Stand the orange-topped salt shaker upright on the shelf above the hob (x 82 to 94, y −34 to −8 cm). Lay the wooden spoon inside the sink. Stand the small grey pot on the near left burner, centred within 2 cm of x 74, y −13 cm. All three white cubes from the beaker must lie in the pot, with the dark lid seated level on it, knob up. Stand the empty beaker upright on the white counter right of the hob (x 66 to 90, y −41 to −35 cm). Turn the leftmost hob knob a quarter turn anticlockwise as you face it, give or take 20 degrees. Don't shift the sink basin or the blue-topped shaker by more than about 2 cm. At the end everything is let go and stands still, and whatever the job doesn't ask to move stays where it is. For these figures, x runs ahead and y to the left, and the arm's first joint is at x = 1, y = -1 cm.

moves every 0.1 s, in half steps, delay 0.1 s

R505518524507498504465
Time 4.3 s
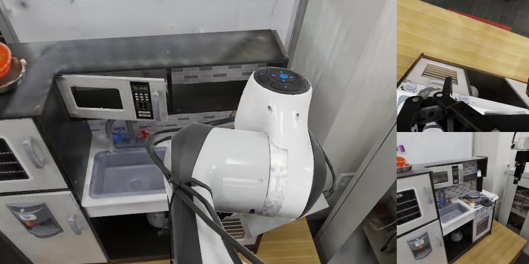C548 R518650322493600499407493463089e512568204

R509536548516494507465
R509538548516494507469
R509550556517492508479
R508552566520490511488
R507554573523488511500
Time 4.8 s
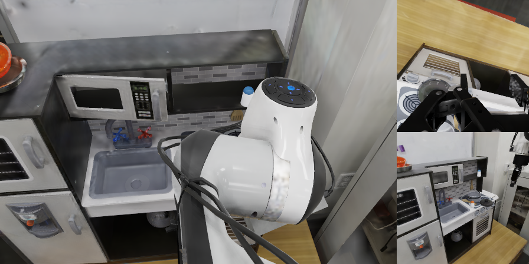C548 R519656328490599506408493461055e512567207

R510558579524488512500
R511560580524488512500
R510558579524488512500
R511560580526488511500
R512560582527488510500
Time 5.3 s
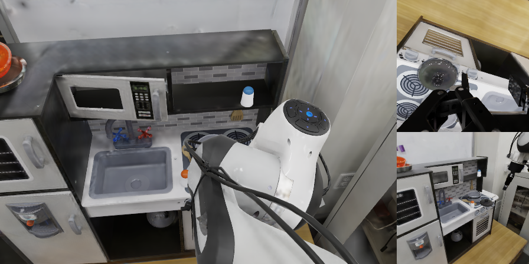C548 R521667343481596520412492454054e512568218

R514558580527488510500
R515560582526488508500
R517560586526488508500
R518554587526490508500
R520554594527490507500
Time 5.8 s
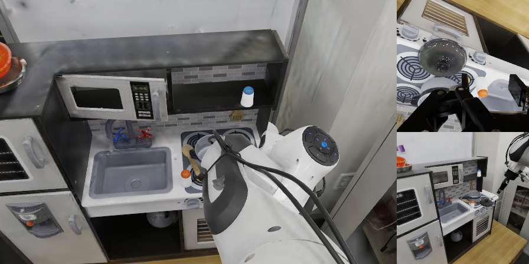C548 R522678355471590533415492447054e509570232

R523554597527490504500
R524552593525490502500
R524538573518492501500
R522532566516492501500
R518524559516492501500
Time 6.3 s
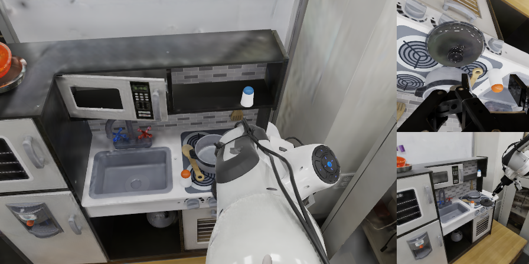C548 R524687366466584542418495443054e507574245

R513520555516492504500
R511518547514494505500
R508514541511494505500
R506510537510494504500
R505508535510494504500
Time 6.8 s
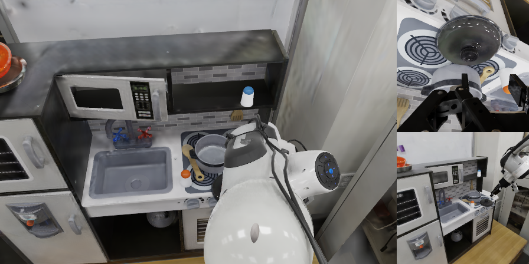C548 R526692373464581547419498441054e507578252

R505506532510494504500
R503506531510494504500
R506506528507494504500
R505502524506496503500
R503498520506496503500
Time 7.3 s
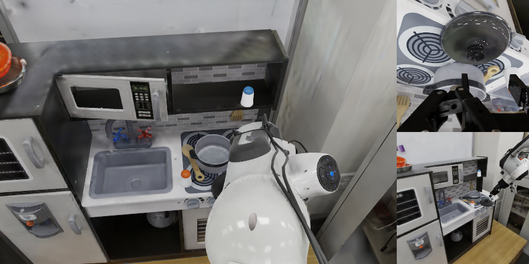C548 R527694376462579549420499440054e507580256

R500496517506496503500
R500494514506496503500
R502494513506496503500
R502494513506496503500
R502496510
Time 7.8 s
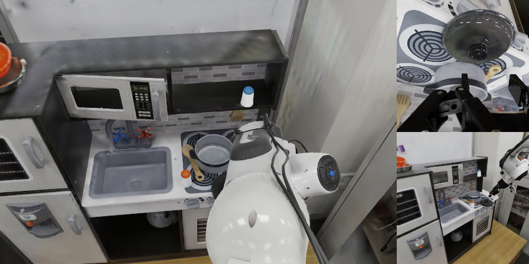C548 R527694377462578550421500439054e507581256

R502498507
R499500504
hold
hold
hold
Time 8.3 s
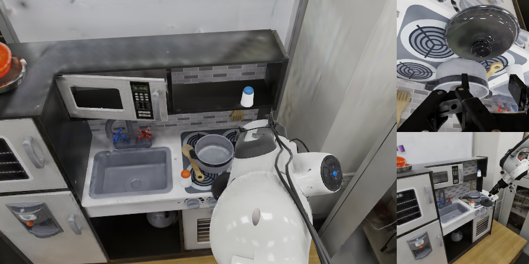C548 R527693379460577550421500438054e508581257

hold
hold
R494524509499502499500
R490544516
R489550520
R493554521
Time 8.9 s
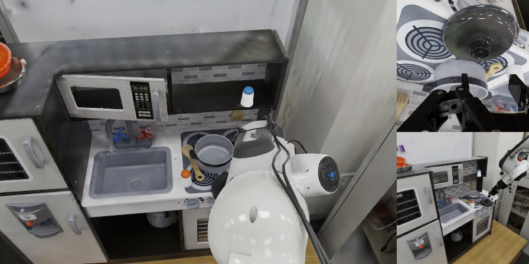C548 R525696379460576550421499438054e508582259

R499550521
R502542521500504497500
R504534518
R506528514
R507524513501504496500
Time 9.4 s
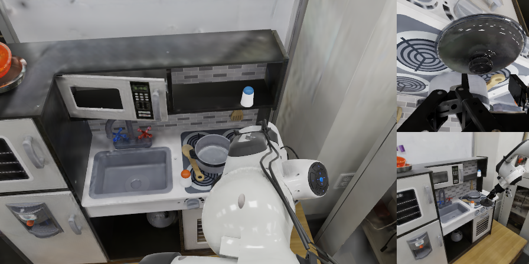C548 R523705382459576549421497438054e507587264

R507522510501504496500
R507522510501504496500
R507522507500502494500
R507518507501502493500
R509512506501502493500
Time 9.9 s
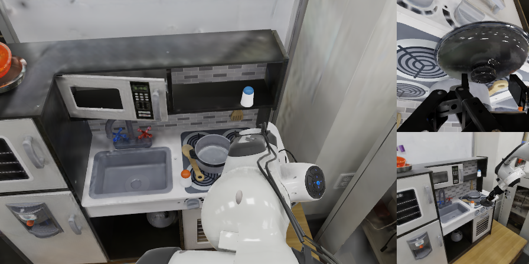C548 R523708383459576550421498438054e507589267

R509506506501504496500
R509504506
R509502503
R509502503
R506502503
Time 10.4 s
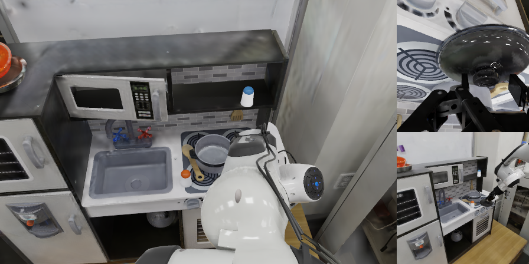C548 R524709383460576551421498439054e507589267

R503502500500500497460
R501502501500500497460
R500500500499500499460
R500500500500500500460
R500500500500500500469
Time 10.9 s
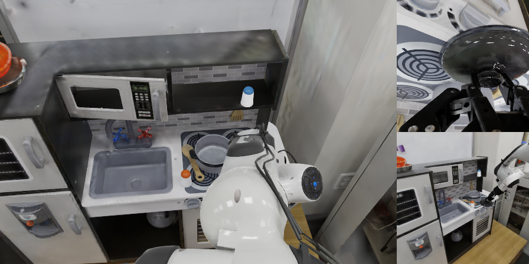C548 R524709383461577551420500440031e507589267

R501500499500500500469
R501500499500500500469
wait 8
R506480500
R513458501
R537456508
R551460511
R554468511
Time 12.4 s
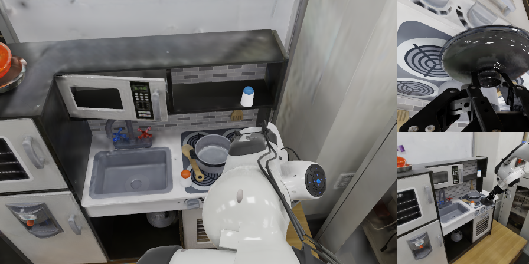C548 R527707385463577552420502439031e508589267

R544486509497500506490
R533500509494500506490
R523512511494498506490
R516516513493498504490
R507518510494498503490
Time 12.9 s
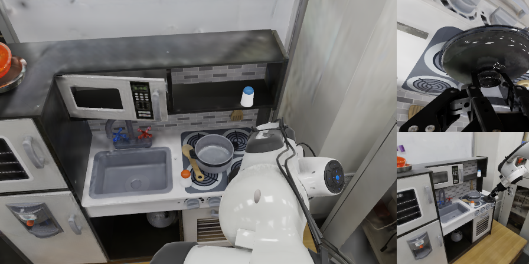C548 R537705387463576553420502440031e511591268

R502518507494498503490
R496518504496498504490
R496518504496498504490
R496514504497498506490
R496508504
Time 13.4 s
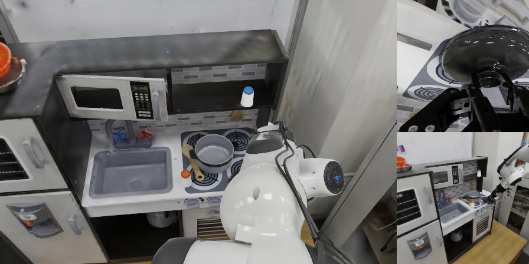C548 R537709387463577552420502440031e511593270

R494504503
R494504503
R494504503
R494504503
R496504501
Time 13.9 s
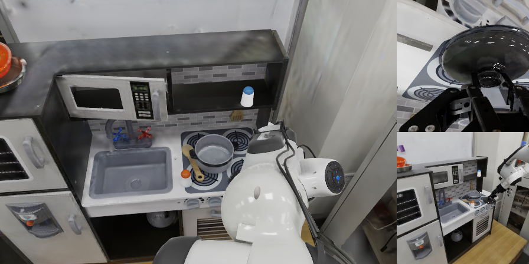C548 R537709387462577551420501439031e512593271

R496504501497500503521
R496504501499500501521
R496502499497500500521
R497500500499502499513
R499496499
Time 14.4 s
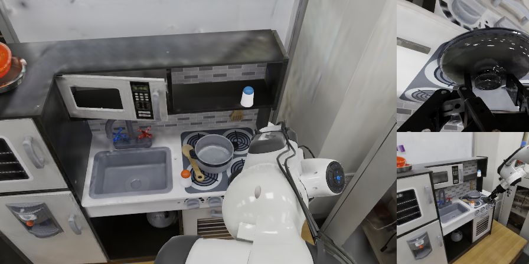C548 R537710388461577551421500439052e512594272

R500494500
R500494500
R500494500
R500496497
R500496497
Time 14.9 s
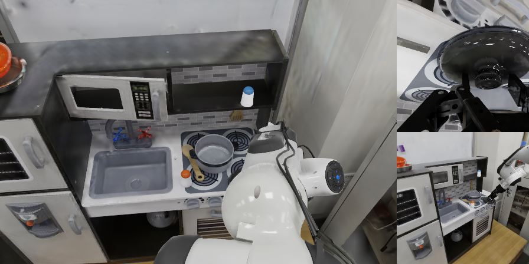C548 R537710388461577551420499439052e512594272

R503496497
R501496496
R503496494
R503496494
R500496494
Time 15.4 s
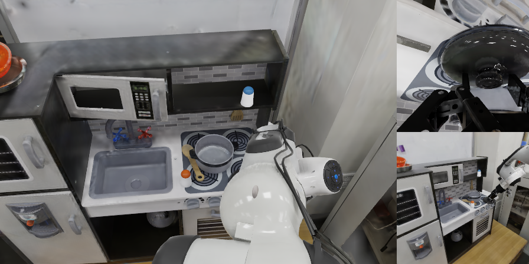C548 R537710388462577551420500440052e512594272

R500498494
R497500494
R497500494
R497502494
R497500494
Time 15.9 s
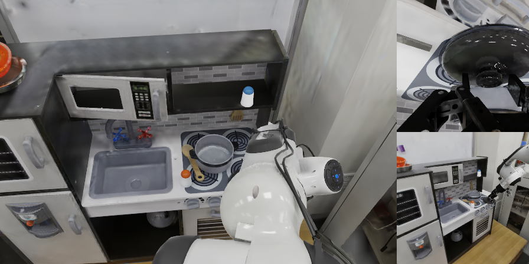C548 R537709388462577551420500440052e512594271

hold
hold
hold
hold
hold
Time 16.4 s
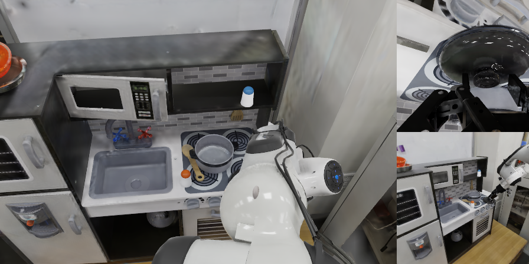C548 R537709387462577551420500440052e511593270

hold
R504468493
R508436486
R480424486504500504500
R447422485507502507500
R422436483507502510500
R406454484509502511500
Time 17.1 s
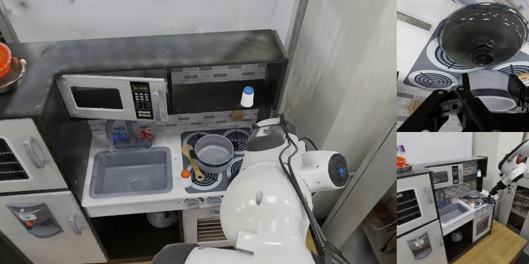C548 R535700386462576552420501440052e510588266

R401466487510504510500
R401472490511506511500
R404478490513504510508
R404482490514504508508
R412484490514504505505
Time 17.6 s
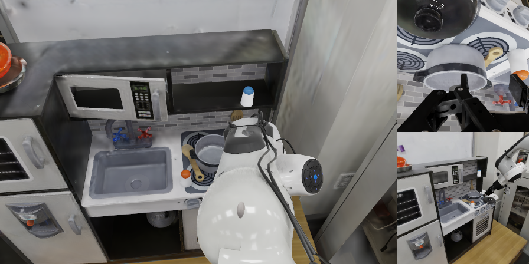C548 R516694384458571556419498442058e506583259

R435488492513502504500
R445490494511502503500
R456492496510502504500
R460492498510502504500
R465492499509502503500
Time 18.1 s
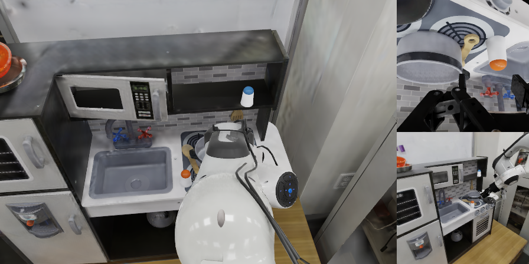C548 R503693382457567560418498443060e503580256

R470492502510500501500
R475492503508500500500
R479492505508500500500
R479494505507502501500
R479494505507502501500
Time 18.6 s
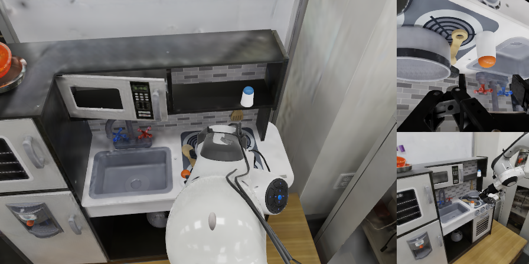C548 R498693381456565562418498443060e502580255

R480494506507502501500
R486492506507500501500
R493492507506500500500
R497492509507500498500
R499492507507500498500
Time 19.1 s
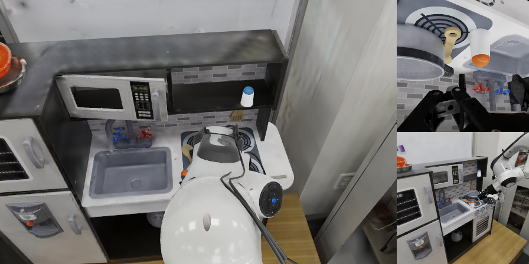C548 R495693381456565562418498444060e502580255

R499492507506500500500
R499494507
R499494507
R500496506
R501498504
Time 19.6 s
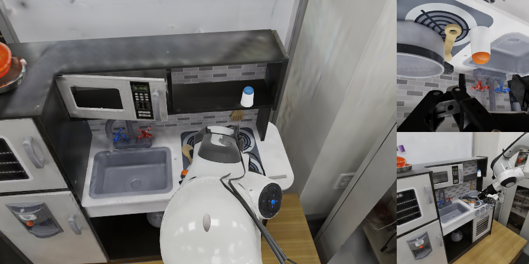C548 R495692381456563563418499443060e502580255

R501498504
R504498504
R504498504
R504500504
hold
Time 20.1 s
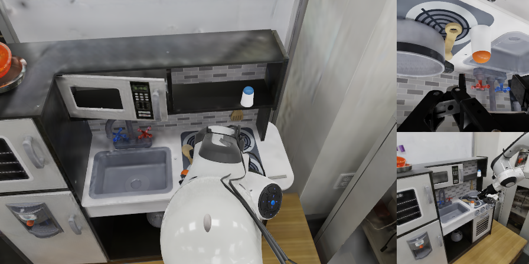C548 R495692382456563564417500444060e502580255

hold
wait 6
R492528511
R483552520
R485552521
R483564529
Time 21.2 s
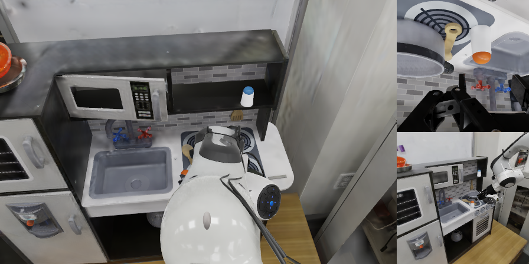C548 R494695383456563564418499443060e501581257

R486562531
R488550530
R488544530
R486538528
R488534527
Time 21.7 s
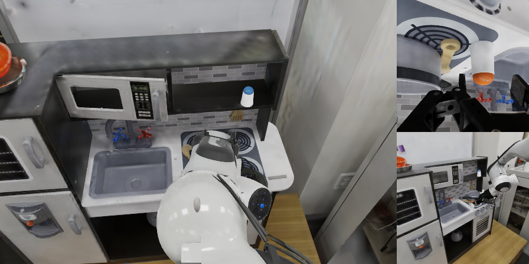C548 R492703386456563564418499443060e500585263

R490526521
R492524517
R492522517
R490522516
R489524517
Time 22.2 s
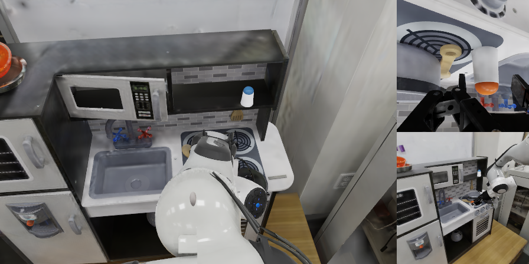C548 R490706388456563564417499443060e499588266

R489526517
R490522516
R493518513
R494512509
R496510507
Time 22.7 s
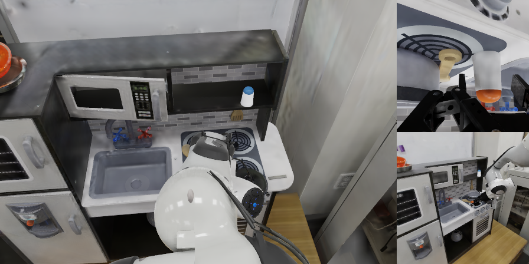C548 R489709390456563564418499443060e499590268

R494508506
R496508504
R497506503
R499504501501500499460
R500500500501500499460
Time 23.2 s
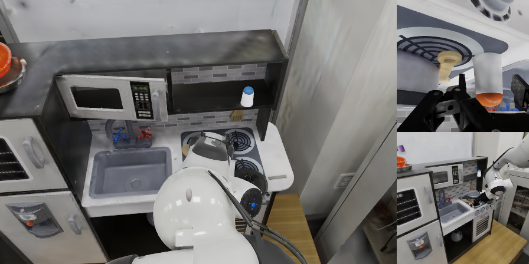C548 R489710391456563564418499443058e499591269

R503498500500500500460
R503498500500500500460
R501498499500500500464
R500498497500500500467
R499500499500500500467
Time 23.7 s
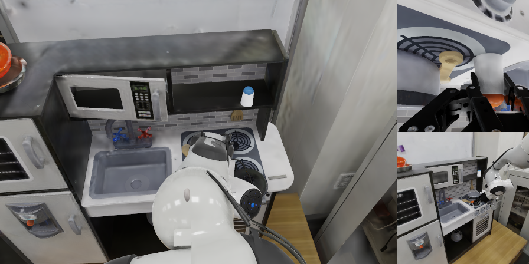C548 R489710391456563564417500444033e498591268

R499500499500500500467
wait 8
R501462499
R503424500499502501490
R509378503499506501490
R516342504499510504490
R523324503497516506490
R527322498496520504490
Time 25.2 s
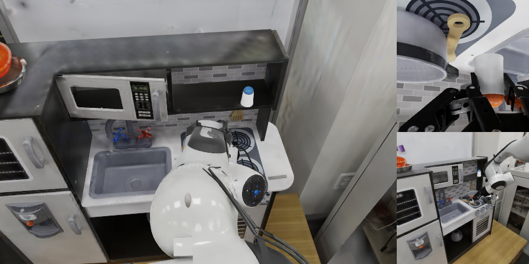C548 R491692395457561566416500446033e499586262

R530330493494520506490
R531336491493522504490
R532342495492522506490
R534346502494524506490
R534380525496522504490
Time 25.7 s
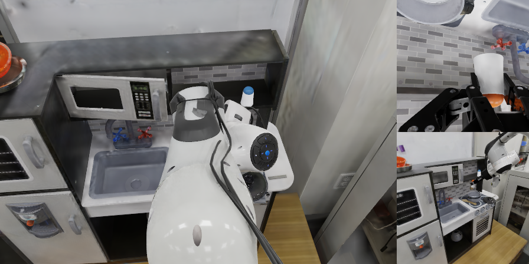C548 R496664398462561570411496455033e500578252

R533412549497520500490
R532440570497518497490
R523468562497514497490
R521494576499512496490
R521514590498510493490
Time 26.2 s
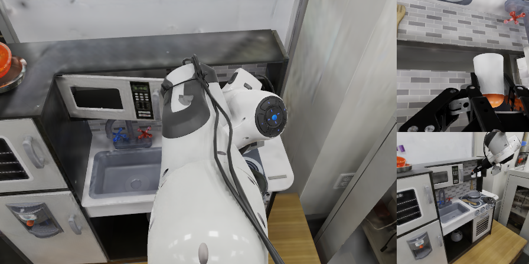C548 R501648405468561572407495463033e501578251

R525524603498510493490
R523522594498510493490
R520522589500508494490
R520518580500508494490
R519514572501506496490
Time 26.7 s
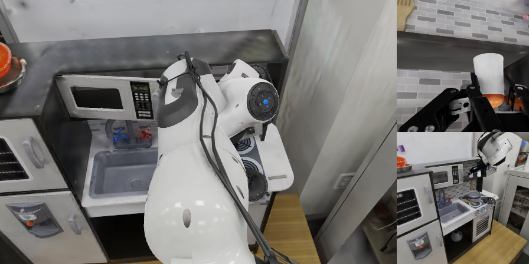C548 R503653418472563573406498467033e499585262

R519512563501506496490
R519510555500506497490
R518506545500506497490
R516508535
R513510527
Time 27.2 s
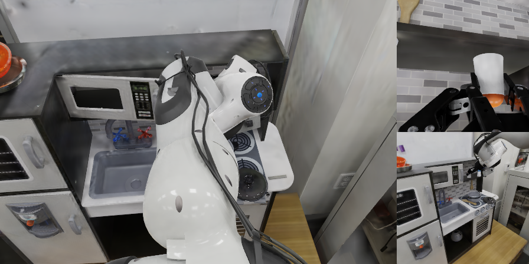C548 R504655425475563574405500468033e498590268

R514512522
R514514520
R514516520
R513510518
R512504517
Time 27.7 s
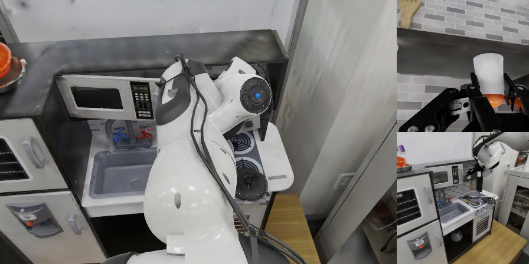C548 R505658426475563573405500468033e497592270

R509504514
R509504514
R510504513
R509504511
R507504507
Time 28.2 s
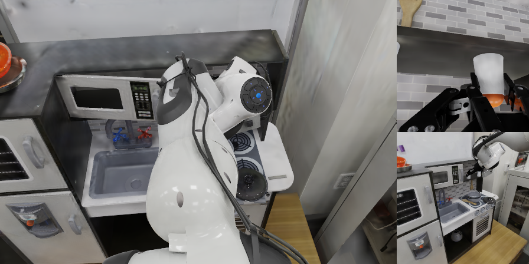C548 R506658427476563574405500469033e498593270

R504504504500502500523
R501504501499502499523
R500504500499500499523
R499500499500500500515
R497492500500500500506
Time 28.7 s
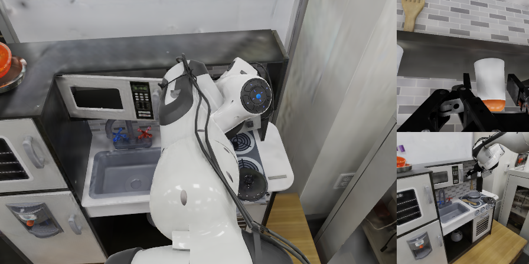C548 R507660428477563574405500470056e498594271

R499490499
R499492499
R499494496
R499498496
R499498496
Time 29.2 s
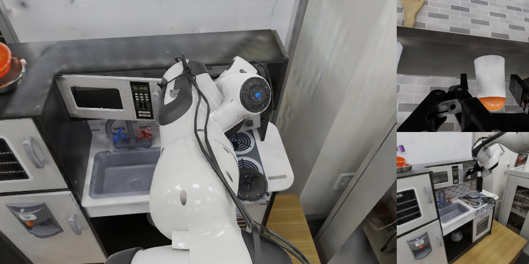C548 R507658429477563574405500470056e498594271

R499498496
R499498496
R499498496
R499498496
R499498496
R499498496
R499500496
R499500496
R499502496
R499502496
R499502496
R500504494
R500504494
R500502494
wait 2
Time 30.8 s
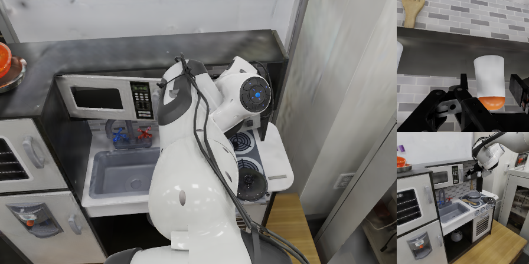C548 R507658428477563574405500470056e498594271

hold
hold
hold
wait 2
R508494474
R516486446
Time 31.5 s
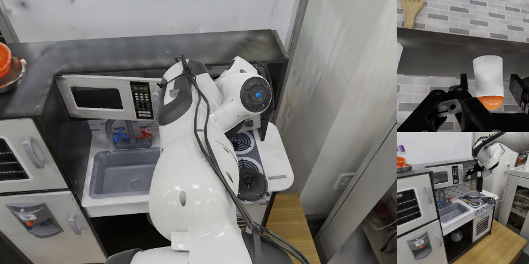C548 R506658428476563574405499470056e498593270

R520482436
R517494419493504499500
R511510411484508496500
R506518422484510496500
R493540429473516496500
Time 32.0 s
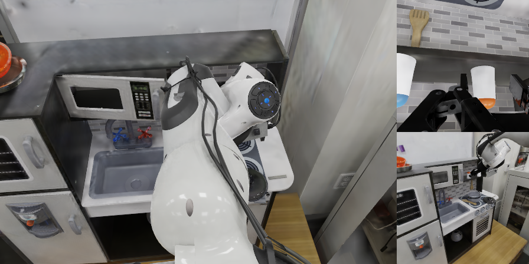C548 R509659415478568570404498472056e498586263

R485556438466520495500
R488546458473516496500
R482552461470518496500
R484556459466520495500
R491542469473518496500
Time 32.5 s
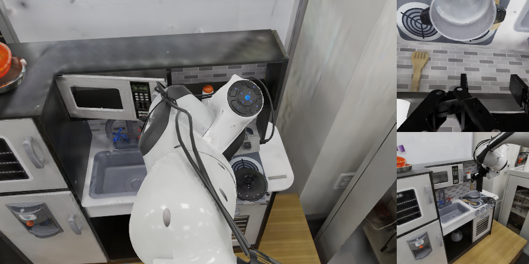C548 R507669404486582555402496482056e494583259

R487548470472518495488
R485558469467520493488
R490550479473516493492
R488554483473518493500
R488552486474516492500
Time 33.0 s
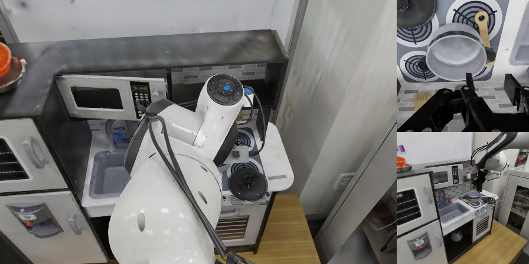C548 R504678395492591540400495492044e491584258

R489550489474516492500
R490534504483512492500
R492526511487510493500
R493522516487510493500
R493522516489508495500
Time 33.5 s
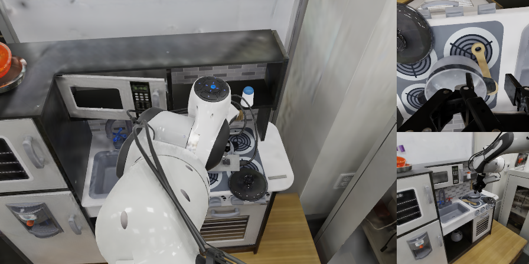C548 R503686388496597525400496500044e488585260

R493518518490508493500
R493516521493506493500
R493516521493506493500
R492514523493506493500
R492514523494504492500
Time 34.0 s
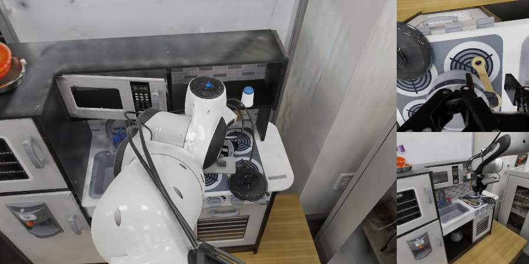C548 R502690385498599517400497505044e486587262

R493512524496504493500
R493508527498502493500
R495504528
R496500533
R496498533
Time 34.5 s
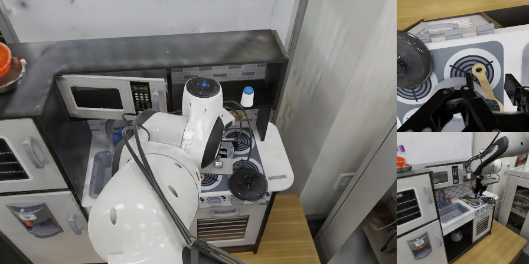C548 R501692384499599514400498506044e485588263

R496498533
R495498531
R495500528
R497500523
R499498516
